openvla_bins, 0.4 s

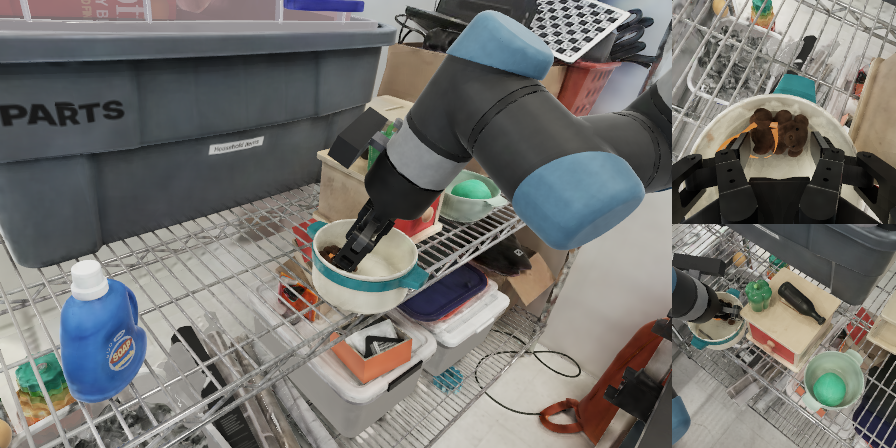R 15 38 541, -43 63 64, 39 -51 77, 54. Camera 346, 9 -85 -51

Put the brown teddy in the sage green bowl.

127 130 129 128 128 128 162
